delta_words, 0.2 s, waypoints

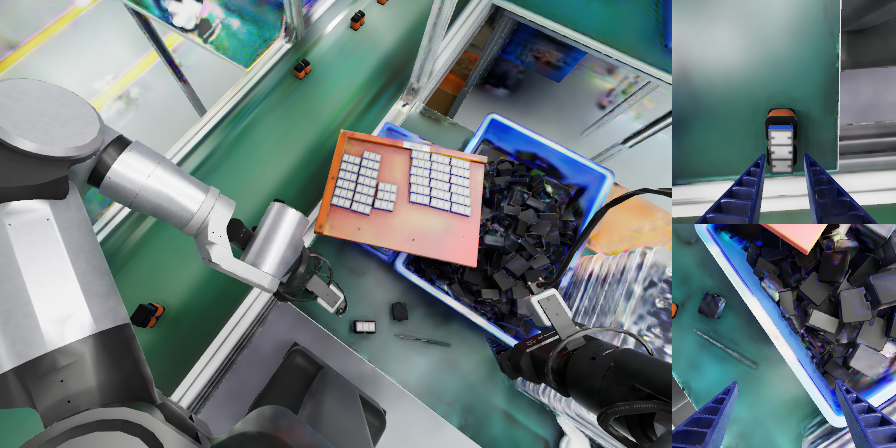R 314 564 -23, -14 93 35, 93 0 38, 80. L -73 693 78, 11 99 -9, -62 0 -78, 33. Camera 756, 0 95 30, 100 0 0

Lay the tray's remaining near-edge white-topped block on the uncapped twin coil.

R tipaway 0 open 1 L left 18 up 34 away 7 tipaway 0 open 1
